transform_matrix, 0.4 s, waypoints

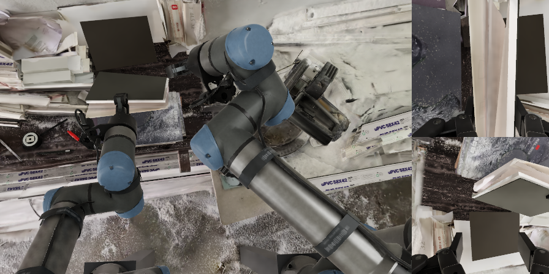R 580 71 349, 35 39 -85, -43 87 23, 63. L 534 242 227, 79 9 -60, 60 6 80, 42. Camera 182 68 1030, 29 -7 -95, -3 -100 7
right matrix: -0.831 -0.433 0.348 0.580 -0.290 0.872 0.395 0.071 -0.474 0.227 -0.851 0.349; gripper: 0.063
left matrix: -0.109 0.598 0.794 0.534 0.994 0.060 0.092 0.242 0.007 0.799 -0.601 0.227; gripper: 0.042

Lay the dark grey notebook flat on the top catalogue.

right matrix: -0.831 -0.434 0.348 0.580 -0.290 0.872 0.395 0.072 -0.475 0.227 -0.850 0.349; gripper: 0.062
left matrix: -0.231 0.585 0.777 0.526 0.973 0.134 0.189 0.226 0.007 0.800 -0.600 0.175; gripper: 0.002
